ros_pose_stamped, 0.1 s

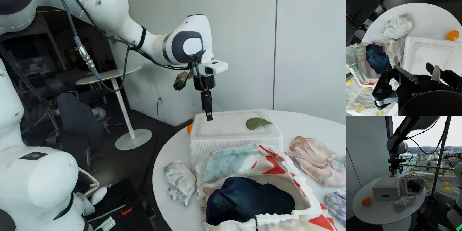R 551 110 265, 1 0 -100, 59 81 1, 88. Camera 188 -392 556, 36 85 -40, 87 -46 -20
pose: {position: {x: 0.5515, y: 0.1097, z: 0.2646}, orientation: {x: 0.309, y: 0.951, z: 0.002, w: 0.007}}
gripper: {position: 0.0880}

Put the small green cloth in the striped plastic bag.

pose: {position: {x: 0.6140, y: 0.1107, z: 0.2609}, orientation: {x: 0.190, y: 0.982, z: 0.000, w: 0.000}}
gripper: {position: 0.0878}
